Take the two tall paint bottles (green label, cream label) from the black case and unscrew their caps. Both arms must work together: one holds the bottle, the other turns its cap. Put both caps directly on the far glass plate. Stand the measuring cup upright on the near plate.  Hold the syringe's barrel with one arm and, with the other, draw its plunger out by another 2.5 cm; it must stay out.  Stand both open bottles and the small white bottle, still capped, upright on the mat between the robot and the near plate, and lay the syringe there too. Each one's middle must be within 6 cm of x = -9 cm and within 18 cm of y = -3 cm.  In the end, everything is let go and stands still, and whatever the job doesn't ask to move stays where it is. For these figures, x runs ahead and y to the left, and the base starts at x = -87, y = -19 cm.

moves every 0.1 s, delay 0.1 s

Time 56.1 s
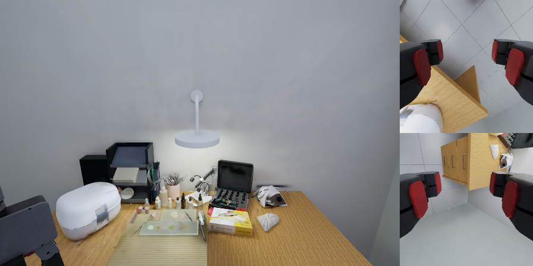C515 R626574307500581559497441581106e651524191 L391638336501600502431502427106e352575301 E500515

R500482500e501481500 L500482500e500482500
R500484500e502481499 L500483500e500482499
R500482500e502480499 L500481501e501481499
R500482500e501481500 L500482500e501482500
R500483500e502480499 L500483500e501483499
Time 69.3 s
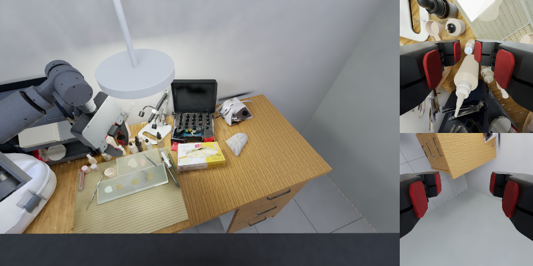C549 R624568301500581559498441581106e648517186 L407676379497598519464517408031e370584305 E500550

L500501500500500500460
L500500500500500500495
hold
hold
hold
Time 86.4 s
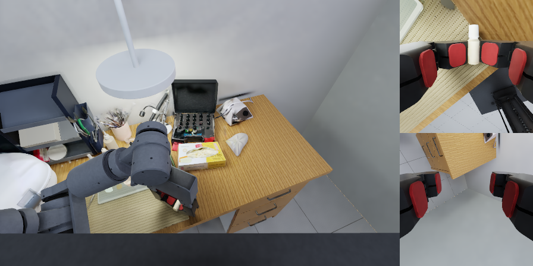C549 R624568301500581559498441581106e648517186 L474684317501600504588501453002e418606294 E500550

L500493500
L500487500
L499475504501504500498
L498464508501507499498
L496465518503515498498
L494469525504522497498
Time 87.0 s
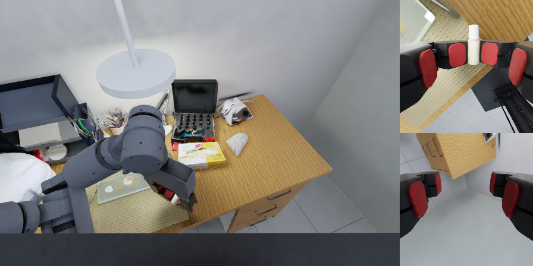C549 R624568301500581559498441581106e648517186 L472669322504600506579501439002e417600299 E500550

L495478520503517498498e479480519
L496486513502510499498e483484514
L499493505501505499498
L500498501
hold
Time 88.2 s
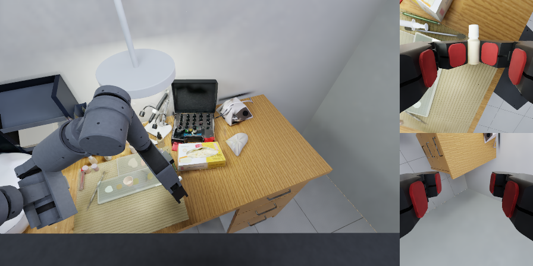C549 R624568301500581559498441581106e648517186 L470667330516598510551501414002e402598303 E500550

L496511510505524492498e466520484
L497508507504517495498e482518485
L498506504502509497498
L499502501501504498498
L500500500
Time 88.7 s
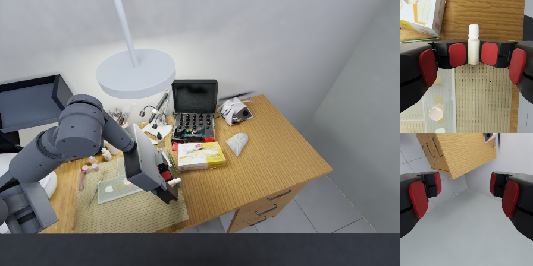C549 R624568301500581559498441581106e648517186 L469671333527596510526502404002e389604298 E500550

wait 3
B500500506
B500500511
B500500517
B499500519
B499500521
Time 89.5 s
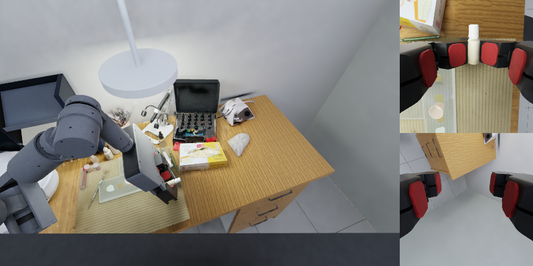C549 R623568303500581559497441581106e648517188 L468670333527596510528502404002e388604297 E500550

B499500522
B499500523
B499500523
B499500523
B499500523
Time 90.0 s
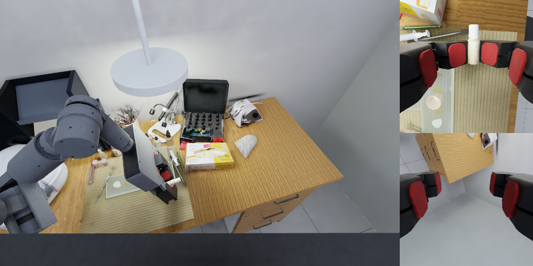C549 R623568303500581559497441581106e648517188 L468670333527596510528502404002e388604297 E500550

B499500523
B498500522
B498500522
B498500522
B498500523
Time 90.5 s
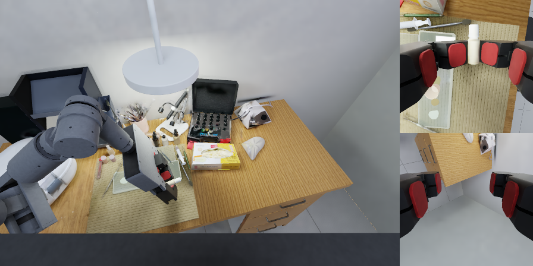C549 R623569311498581559495441580106e651518196 L468672337527596511530502405002e389605300 E500550

B499500523
B499500523
B499500523
B498500523
B498500523
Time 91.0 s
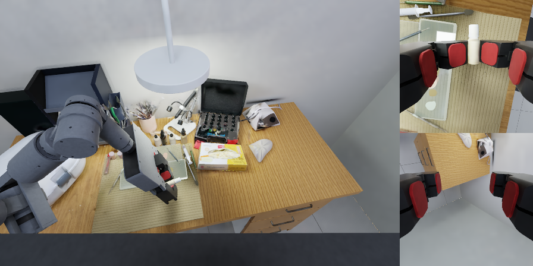C550 R625565302499581559496441580106e652515187 L469668330527596510529502404002e390602293 E500550

B498500523
B498500522
B499500522
B499500522
B499500523
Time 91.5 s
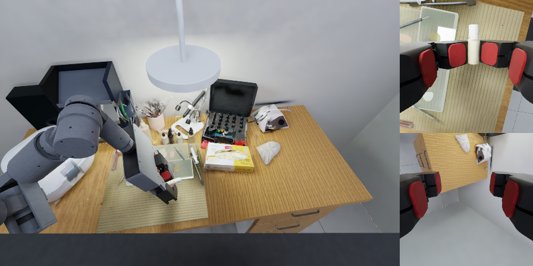C550 R624565303499581559495441580106e652515188 L469668330527596511529502404002e390602292 E500550

B499500523
B498500523
B498500523
B498500523
B498500523
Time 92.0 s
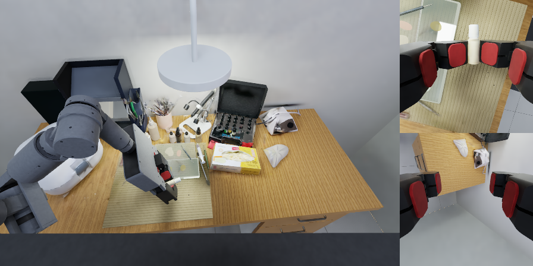C550 R626570304500581559496441581106e652519188 L471672333527596510528502404002e391606297 E500550

B499500523
B499500523
B499500522
B498500522
B498500523
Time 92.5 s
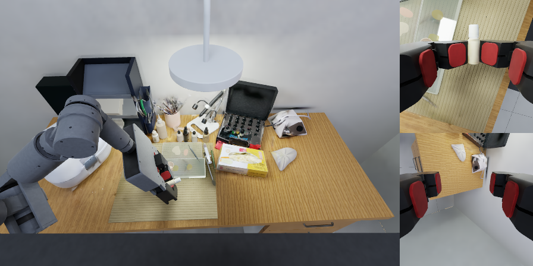C550 R627571304499581559496441581106e653521189 L472674332527596510528502404002e392608296 E500550

B498500522
B499500523
B499500523
B499500523
B498500523
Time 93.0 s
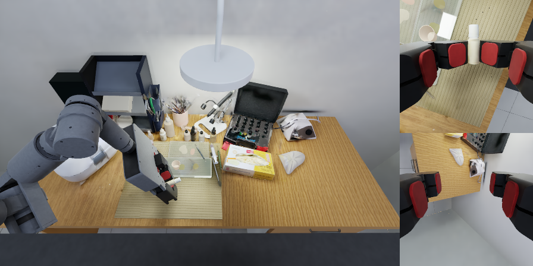C550 R628571304500581559496441581106e653521188 L472674333527596510528502404002e393608297 E500550

B498500523
B498500523
B499500522
B499500522
B499500523
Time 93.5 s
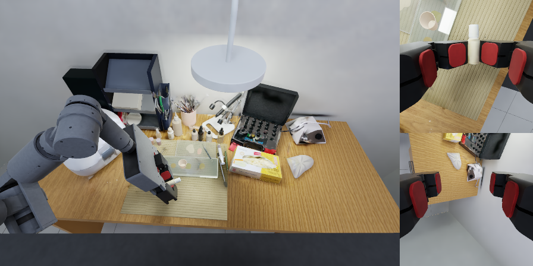C550 R626567305500581559497441581106e652516189 L471669334527596510528502404002e391603298 E500550

B499500523
B498500523
B498500523
B498500523
B498500522
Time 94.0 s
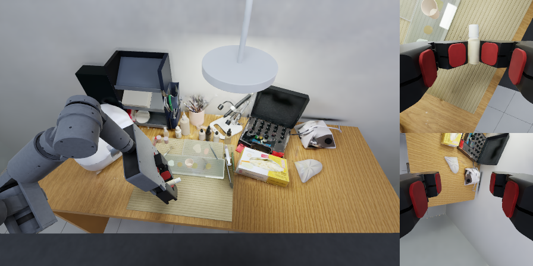C549 R627567308499581559495441580106e654517193 L472670335527596511529502404002e392604298 E500550

B499500522
B499500522
B499500523
B499500523
B498500523
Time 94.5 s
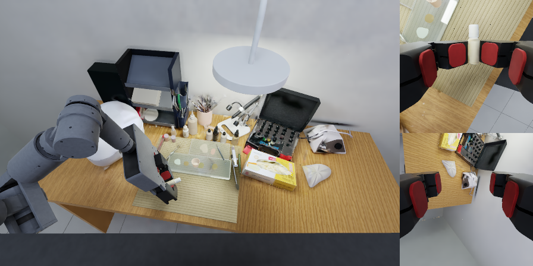C549 R628567307499581559496441581106e654517192 L472670335527596510529502404002e393604298 E500550

B498500523
B498500523
B498500523
B499500523
B499500523
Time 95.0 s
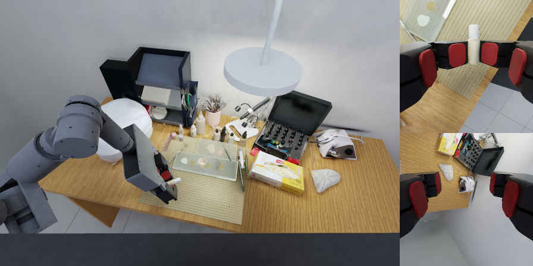C549 R626570304500581559496441581106e652519188 L471672333527596510528502404002e391606297 E500550

B499500523
B498500522
B498500522
B498500522
B498500522
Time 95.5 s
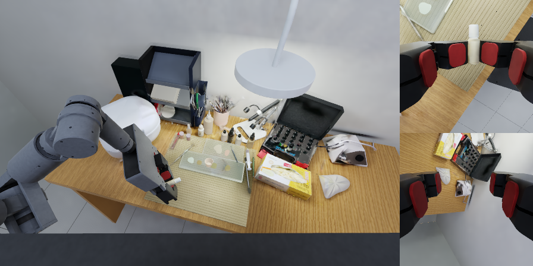C550 R623572304500581559497441581106e649521189 L468674333527596510528502404002e388608298 E500550

B499500523
B499500523
B499500523
B498500523
B498500523
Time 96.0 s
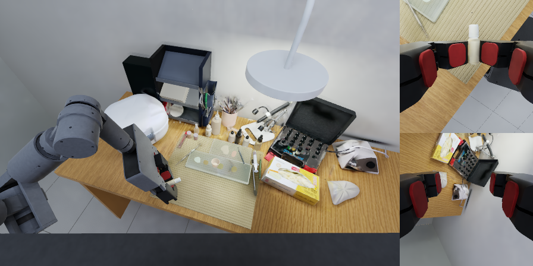C549 R624567303500581559496441581106e650517188 L469670332527596510528502404002e389604296 E500550

B498500522
B498499523
B498499523
B498499523
B499499517
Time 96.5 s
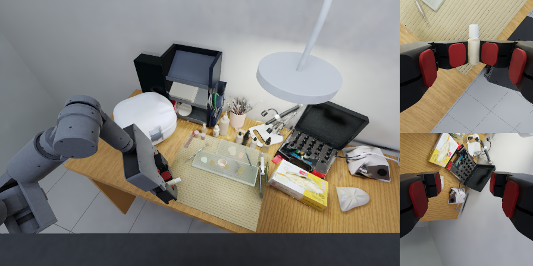C550 R623569303500581559496441581106e648518186 L468671332527596510528502404002e388605296 E500550

B499499511
B499499506
hold
hold
hold
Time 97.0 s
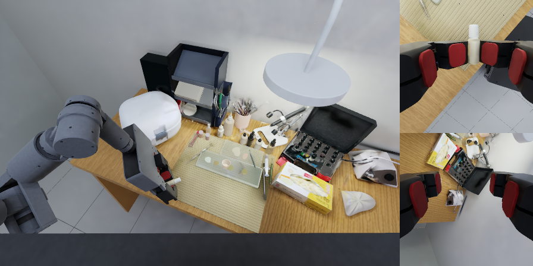C550 R624569301500581559498441581106e648518185 L469671332527596510527502404002e388605297 E500550

hold
L506501498500503498498
L512501497500507496498
L527501493500515491498
L541500490500521486498e496509491
L551501487500524482498e498512488
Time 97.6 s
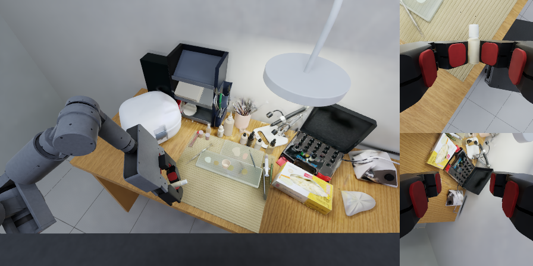C550 R624569301500581559498441581106e648518185 L483672329544590501501501400002e387609293 E500550

L558502485500525479498
L561502485502516476498
L560502487502507475498
L555503488502499475498
L550503489501494476498
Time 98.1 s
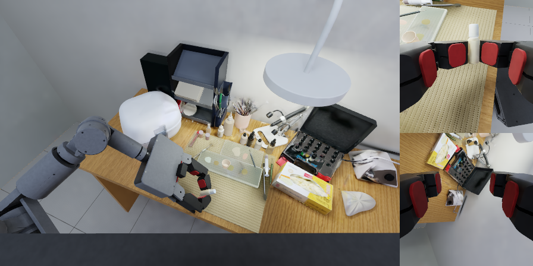C550 R624569301500581559498441581106e648518185 L514673322578562494485509402002e387621276 E500550

L546504490501490477498
L543503492500487478498
L539504491499487480498
L538504491499487480498
L537503493500486480498
